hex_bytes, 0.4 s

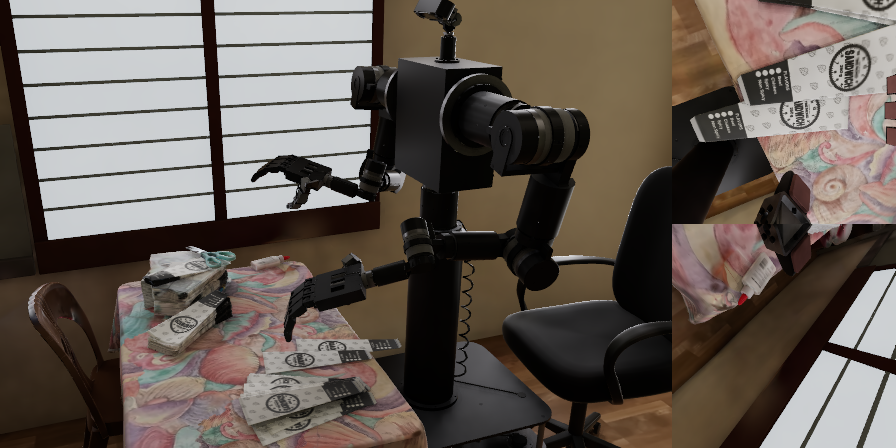R -179 718 2223, -87 38 -32, -35 0 94, 117, tips -37 84 167, 68 210 227, 65 238 202, 65 257 170. L 1 848 1626, -31 29 91, 58 -70 42, 117, tips -33 -92 163, 54 -217 211, 49 -244 186, 46 -261 153. Camera 957, 0 34 94, 100 0 0

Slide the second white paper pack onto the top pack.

8008008008008008000008008008008008008008008008008008008008986F37CC84D85180E0A2800800800800800800800800800800800800
